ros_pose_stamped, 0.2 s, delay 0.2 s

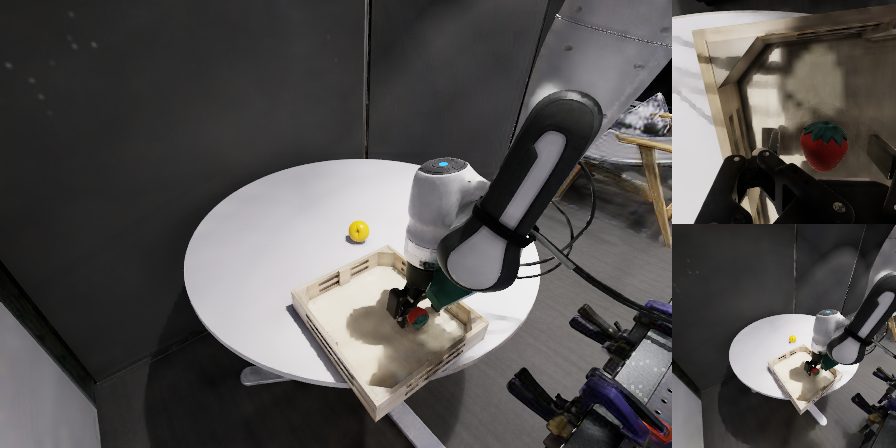R 488 149 27, -1 1 -100, 16 99 1, 81. Camera 209 537 588, 68 -46 -57, -58 -81 -4
pose: {position: {x: 0.4881, y: 0.1493, z: 0.0267}, orientation: {x: -0.082, y: -0.997, z: -0.003, w: 0.005}}
gripper: {position: 0.0814}

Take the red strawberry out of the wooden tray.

pose: {position: {x: 0.4895, y: 0.1489, z: 0.0238}, orientation: {x: -0.079, y: -0.997, z: 0.000, w: 0.001}}
gripper: {position: 0.0415}
